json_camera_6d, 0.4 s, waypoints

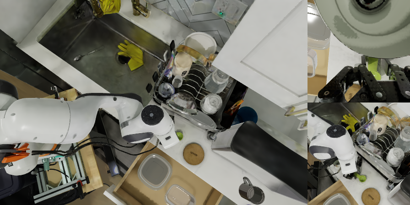R 79 146 907, 24 32 91, 33 -92 24, 38. Camera 1171, 0 -23 -97
{"arm": {"position": [0.079, 0.146, 0.907], "rotation": [-0.914, -0.240, 0.327, 0.325, -0.916, 0.237], "gripper": 0.038}}

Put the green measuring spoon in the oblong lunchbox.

{"arm": {"position": [0.080, 0.145, 0.909], "rotation": [-0.917, -0.235, 0.322, 0.314, -0.923, 0.221], "gripper": 0.038}}
